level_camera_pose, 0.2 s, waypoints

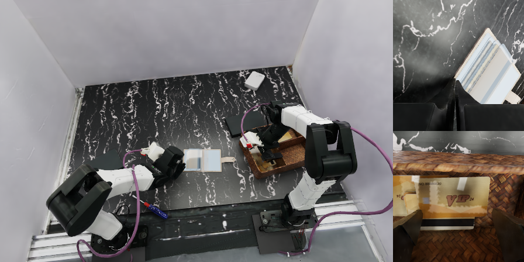R 250 851 440, -39 91 -14, -36 -2 93, 90. L -82 873 389, 12 76 64, 61 -56 55, 0. Camera 891, -2 84 54, 100 2 0
R563713360461591486464498593090 L480718347512576564561444555000

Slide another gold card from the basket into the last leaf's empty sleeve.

R563714359462591484464501593091 L479720346510577562563446557000
